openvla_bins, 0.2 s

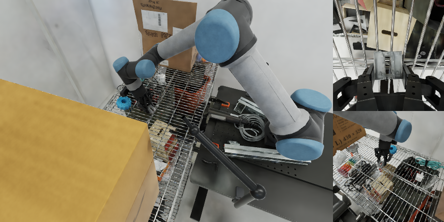R -91 -17 994, 40 68 61, 33 -73 60, 39. Camera 770, -1 -64 -77

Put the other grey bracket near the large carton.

128 125 123 128 128 128 0
